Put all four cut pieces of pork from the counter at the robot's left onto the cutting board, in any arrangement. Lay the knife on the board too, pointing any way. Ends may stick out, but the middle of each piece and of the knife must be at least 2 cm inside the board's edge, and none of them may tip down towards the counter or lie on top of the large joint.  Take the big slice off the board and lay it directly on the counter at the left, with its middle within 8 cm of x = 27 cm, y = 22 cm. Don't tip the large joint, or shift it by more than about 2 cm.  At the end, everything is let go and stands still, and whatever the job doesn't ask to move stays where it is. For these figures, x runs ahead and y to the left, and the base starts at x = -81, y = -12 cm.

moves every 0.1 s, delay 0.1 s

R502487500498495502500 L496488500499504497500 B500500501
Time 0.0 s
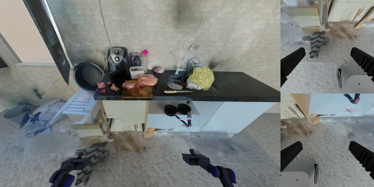C538 R605721330498582558600502500082e614649202 L394723322499583556600499503082e390648194 E500536

R504470504497490504500 L493473502500507493500
R508456505495484506500 L487459503499510489500
R509447505493481508500 L485451502498513487500
R510442507493480508500 L482446503499514487500
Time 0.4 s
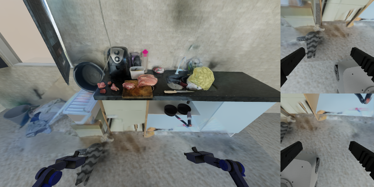C538 R606709329481585549598511518082e630646207 L391713321517583553599486490082e375644195 E500536

R510443506493480508500 L482446503499513486500
R509442506493480508500 L483446503499513486500
R508442506493479508500 L484446503499514486500
R504442506493479508500 L487445503498514486500
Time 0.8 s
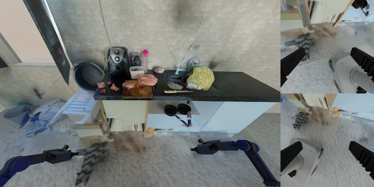C538 R609686330459586528586527544082e651637224 L384691321544578544589466471082e352635201 E500536

R502442506493479509500 L489444504498514485500
R496442505493477509500 L494443505499515484500
R492441505492477509500 L498442505499515484500
R486443505494477508500 L504443505498515485500
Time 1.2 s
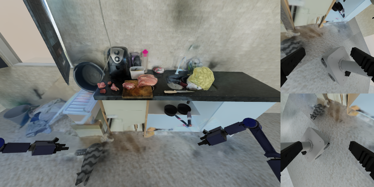C538 R608663330442582501562544565082e659626246 L380668321569566529571446454082e342629214 E500536

R483444506497478506500 L508443506498515485500
R477447506505479500500 L512445507500505500500
R474449506514480495500 L516448508501494516500
R469454504516482494500e501477525 L520452506502491521500
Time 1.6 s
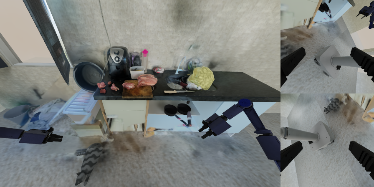C538 R601641331442579482536545581082e656617266 L383645323577561519561439449082e338624227 E500536

R466456504516482494500e500475527 L524453507503491520500
R464459504516482494500 L528455507503491519500
R461461504515483494500 L532457507503492519500
R457464503515483495500 L535458508503492519500
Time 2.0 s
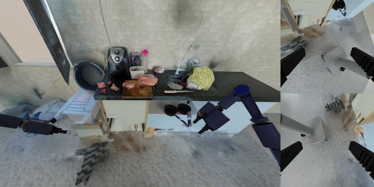C538 R586625332453587486515523596082e653608278 L393627325552581528583461460082e335616237 E500536

R455465503515483495500e484473531 L537459509503492518500
R461470503513486496500e488471527 L539459509503493517500
R467473503511488496500 L539459508503493517500
R481484502506494498500 L535463507502494515500
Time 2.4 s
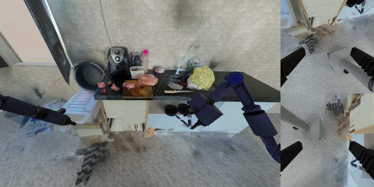C538 R570612332462592493493504600082e646600289 L407612328524591533595485472082e342606263 E500536

R494493502e505488504 L531468507502496513500
R500498501e509490500 L518481504502498507500
R501497501 L508493501e501488508
R499498501 L502499500e495494500
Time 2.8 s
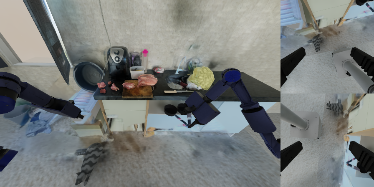C538 R567610332463593495490501599082e645596291 L417602331508593535597500477082e354595282 E500536

R499498501
L502499500
L502499500
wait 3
B505500500
B510500500
B515500500
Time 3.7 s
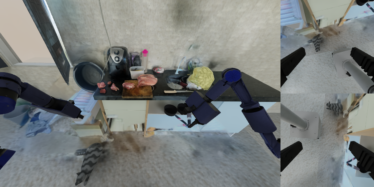C538 R567610333463593495490501599082e645596292 L417602331508593535597500477082e353594282 E500536

B518500500
B519500501
B519500500
B519500500
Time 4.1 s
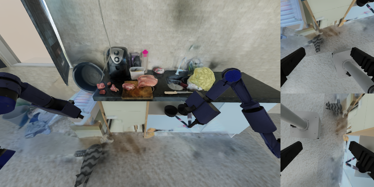C537 R570612333463593496491501600082e649598292 L421605333508593535597500477082e356597284 E500536

B519500500
B519500500
B519500500
B519500500
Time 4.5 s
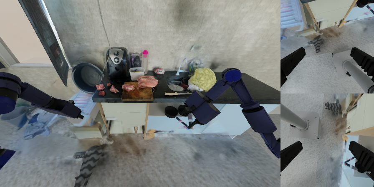C538 R566607334463593496491501600082e644593292 L416599335509593535597500476082e352591287 E500536

B519500500
B519500500
B519500500
B519500500
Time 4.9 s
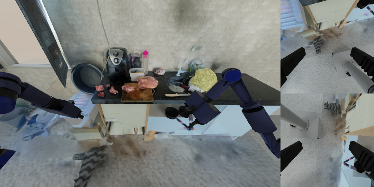C539 R569613333463593496491501600082e648599291 L420605332509593535597500476082e355597284 E500536

B519500500
B519500500
B519500500
B519500500
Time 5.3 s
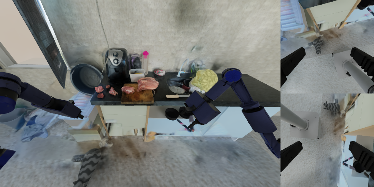C539 R565613332463593495490501600082e643599291 L415606331508593535597500477082e351598282 E500536

B519500500
B519500500
B520500500
B520500500
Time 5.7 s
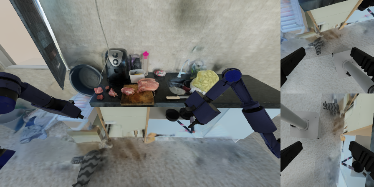C538 R565616336463593495490501600082e644602295 L416608335508593535597500477082e352600286 E500536

B519500500
B519500500
B519500500
B519500500
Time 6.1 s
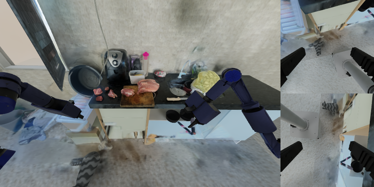C538 R567612333463593496491501600082e645598291 L417604332508593535597500476082e352596284 E500536

B519500500
B519500500
B519500500
B519500500
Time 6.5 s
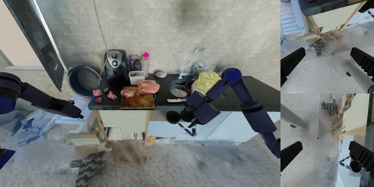C538 R565612334463593496490501600082e644598293 L415604332508593535597500477082e351596284 E500536

B519500501
B519500500
B519500500
B519500500
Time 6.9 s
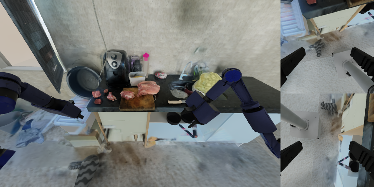C538 R566610332463593496491501600082e644596291 L416603332508593535597500477082e352595284 E500536

B519500500
B519500500
B519500500
B519500500
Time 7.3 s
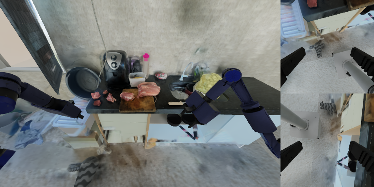C538 R565612335463593496490501600082e643597293 L415604333508593535597500477082e351596285 E500536

B519500500
B519500500
B519500500
B519500500
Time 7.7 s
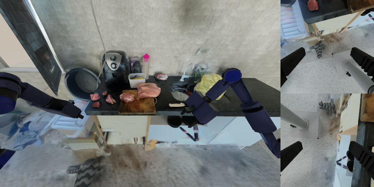C538 R563615337463593495489501599082e642601297 L413607334508593536598500478082e350600284 E500536

B519500500
B519500500
B519500500
B519500500
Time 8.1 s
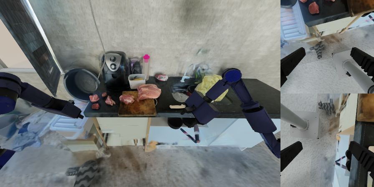C538 R564606337463593495490501600082e643592296 L414598336508593535597500477082e350591287 E500536

B519500500
B519500500
B519500500
B519500500
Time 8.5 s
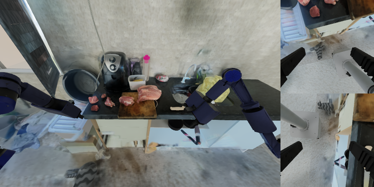C539 R566613332463593495490501600082e645598291 L416605331508593535597500477082e352597282 E500536

B520500500
B520500500
B520500500
B519500500
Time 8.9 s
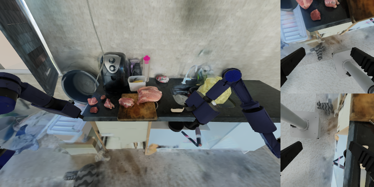C538 R560614333463593495490501599082e639600292 L410606330508593536597500478082e347598281 E500536

B519500500
B519500500
B519500500
B519500500
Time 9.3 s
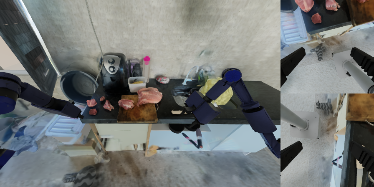C538 R568609337463593496491501600082e646595296 L418602337509593535597500476082e354594289 E500536

B519500500
B519500500
B519500500
B519500500
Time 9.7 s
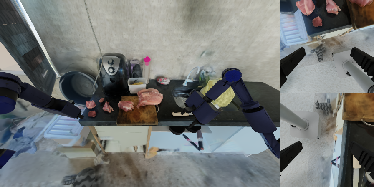C539 R569613333463593496491501600082e648599291 L420605333509593535597500476082e355598284 E500536

B519500500
B519500500
B519500500
B519500500
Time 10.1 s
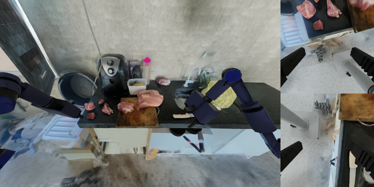C538 R566611331463593496491501600082e644597290 L416603331509593535597500476082e352595283 E500536

B519500500
B519500500
B519500500
B519500500
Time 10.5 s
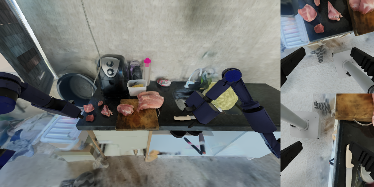C538 R566607334463593496491501600082e644593292 L416600333508593535597500476082e352592285 E500536

B519500500
B519500500
B519500500
B519500500
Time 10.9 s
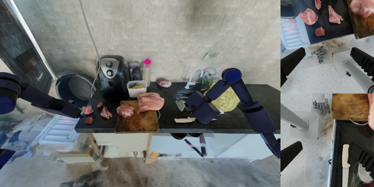C538 R565611335463593496490501600082e644597294 L416603334508593535597500477082e352595285 E500536

B519500500
B519500500
B519500500
B519500500
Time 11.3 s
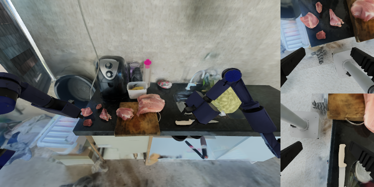C538 R566612332463593496491501600082e645598291 L417605331508593535597500477082e352597283 E500536

B519500500
B519500500
B519500500
B519500500
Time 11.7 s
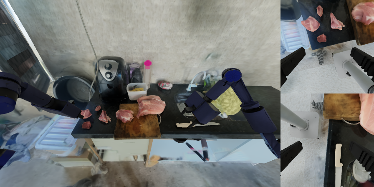C539 R566612332463593495490501600082e644598291 L416604331508593535597500477082e352596282 E500536

B519500500
B519500500
B519500500
B519500500
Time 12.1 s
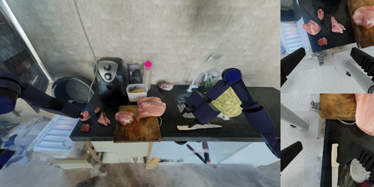C538 R569613335463593496490501600082e647599294 L419605334508593535597500477082e355598285 E500536

B519500500
B519500500
B519500500
B514500500
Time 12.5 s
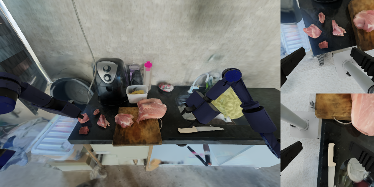C538 R565612332463593496491501600082e644598291 L415604332509593535597500476082e351596283 E500536

B509500500
hold
hold
hold
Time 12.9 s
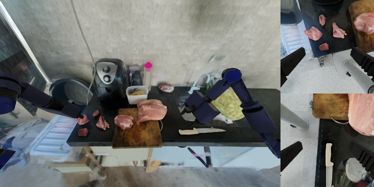C538 R565615328463593496491501600082e644601286 L416607328509593535597500476082e351600280 E500536

hold
R510509501
R520518503
R530529504500499500470
R536535505500499500471
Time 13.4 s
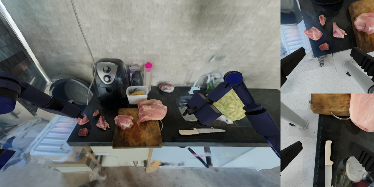C538 R571620329463593496490500600076e648603283 L416607328509593535597500476082e351600280 E500536

R538536504499501499482
R537534504499501499494
R529527503
R522521502
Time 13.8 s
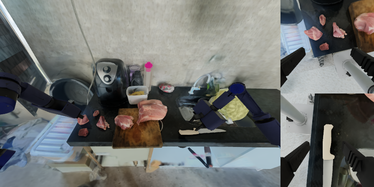C538 R585634331463593495489501599055e657606273 L416607328509593535597500476082e351600280 E500536

R512511501
R504503500
hold
hold
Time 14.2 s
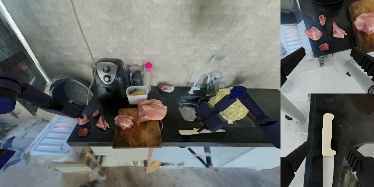C538 R590638332463593495490501599054e660607269 L416607328509593535597500476082e351600280 E500536

R500511500
R500522500
R500526500
R501526500
R501521500500500500483
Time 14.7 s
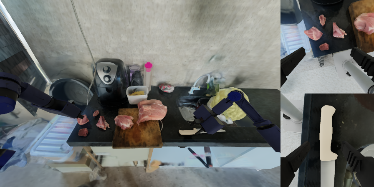C538 R590646332463593496490500600054e660609267 L416607328509593535597500476082e351600280 E500536

R500516499500500500483
R500508499500500500476
R500504500500500500482
R500501500500500500490
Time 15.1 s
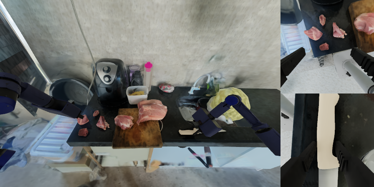C538 R590651332463593496490500600029e660611265 L416607328509593535597500476082e351600280 E500536

R500500500500500500495
R500501500500500500495
R500501500500500500495
R498489500500500500504
R496477499
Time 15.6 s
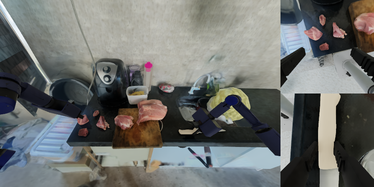C538 R590651332463593496490501600027e660611266 L416607328509593535597500476082e351600280 E500536

R478474497500502500500
R461475497501504500500
R450484496501503500500
R446493496500503500500
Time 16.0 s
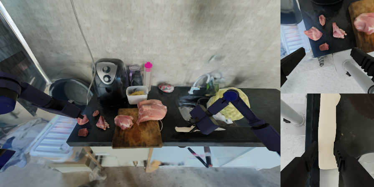C538 R579642331463593497495501600027e655611271 L416607328509593535597500476082e351600280 E500536

R444496495500503501500
R444496495501504501500
R445495495501504500500
R445495494500503500500e455511517
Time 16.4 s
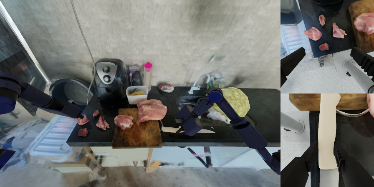C538 R556640328463593500501501600027e640615279 L416607328509593535597500476082e351600280 E500536

R444495494500503500500e452510515
R443496494500504501500
R444495495500504501500
R445496495500504500500
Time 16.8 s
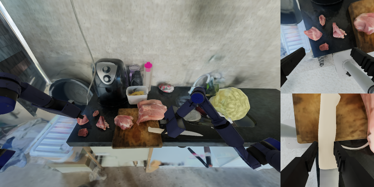C538 R533638325463593502507501600027e621618285 L416607328509593535597500476082e351600280 E500536

R444495494501503500500
R444495494501503500500
R444495494500504500500
R444495494500504500500
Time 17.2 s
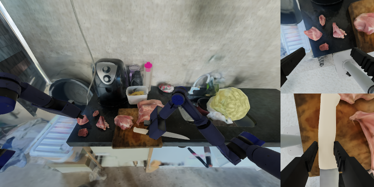C538 R510637323464593505514500599027e602617288 L416607328509593535597500476082e351600280 E500536

R445497494500504501500
R445498494500504501500
R458508495
R470517496500501500500e475506490
